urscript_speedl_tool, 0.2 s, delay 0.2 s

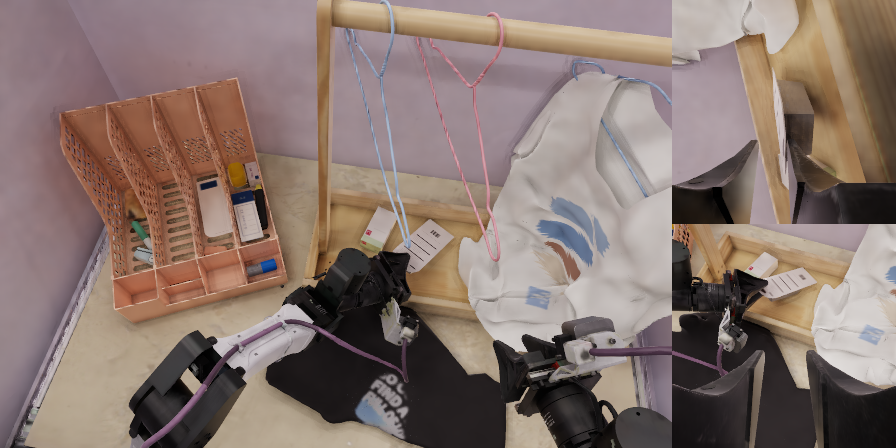R 240 594 139, -19 30 93, 98 1 19, 35. L 141 824 345, 86 39 34, -29 91 -31, 23. Camera 912, 1 88 47, 100 -1 0

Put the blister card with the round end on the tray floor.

speedl(in_tool([0.000, 0.000, 0.000, 0.00, 0.00, 0.00]), a=5) # right
rq_move(150) # right
speedl(in_tool([0.026, 0.001, -0.072, -0.38, -0.06, -0.22]), a=5) # left
rq_move(184) # left
